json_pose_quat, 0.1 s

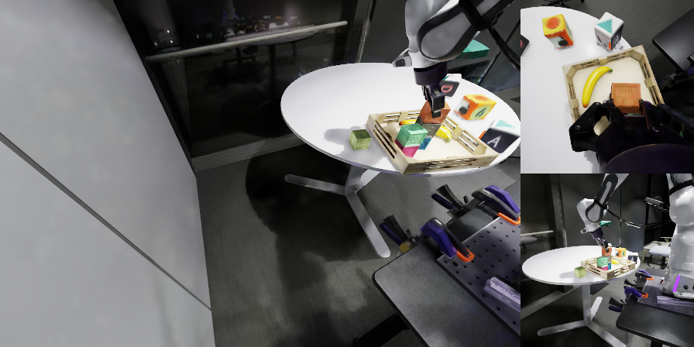R 467 -206 148, -29 -36 -88, -78 63 0, 48. Camera 139 544 543, 65 -24 -72, -43 -90 -8
{"arm": {"position": [0.467, -0.206, 0.148], "rotation": [0.218, 0.420, -0.875, 0.104], "gripper": 0.048}}

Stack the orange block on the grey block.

{"arm": {"gripper": 0.017}}
